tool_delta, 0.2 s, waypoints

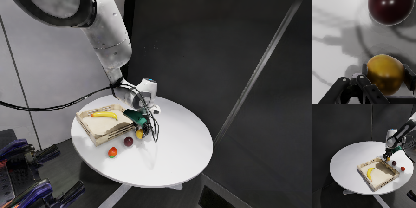R 2 505 578, 0 100 -1, -79 0 61, 56. Camera 532, 9 44 89, 98 -20 0

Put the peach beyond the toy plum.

R497502500499500497461
